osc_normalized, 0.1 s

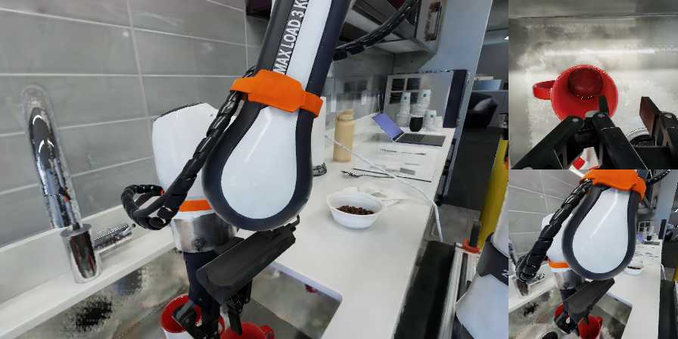R 329 276 7, -15 0 -99, -1 100 0, 36. Camera 100 446 372, 64 -70 -32, -74 -67 -4

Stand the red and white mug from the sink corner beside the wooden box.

[-0.001, 0.000, -0.017, 0.000, 0.000, 0.000, 0.17]
